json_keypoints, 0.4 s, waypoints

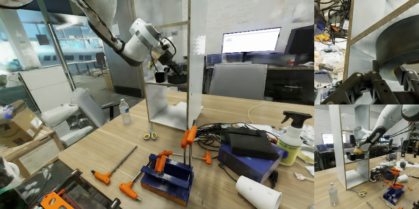R 801 -40 361, 46 -45 -76, 69 72 -1, 31. Camera 126 -340 534, 73 53 -43, 55 -83 -9
{"arm": {"points": [745.6, 14.1, 452.6, 783.7, -58.2, 361.1, 818.9, -21.1, 360.8]}}

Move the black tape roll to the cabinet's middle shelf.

{"arm": {"points": [743.8, 12.7, 453.4, 776.9, -64.8, 361.5, 823.2, -14.9, 361.3]}}
